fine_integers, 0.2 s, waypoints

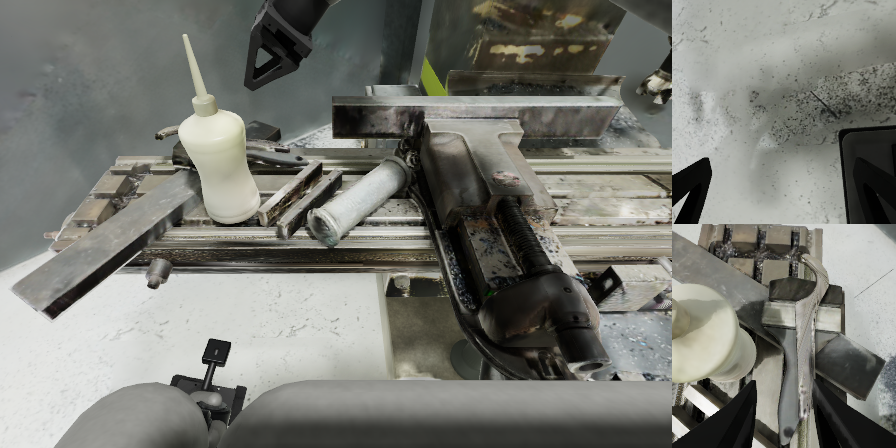R 532 175 170, -6 64 -76, 100 8 0, 35. L 279 308 -360, 47 16 -87, -9 -97 -23, 89. Base. Camera 63 61 362, 69 0 -72, 0 -100 1
53185,17517,17044,-17279,-18768,-6303,3488,27938,30841,-35962,-28449,2185,-6950,8938,0,0,0

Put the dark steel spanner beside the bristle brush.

done
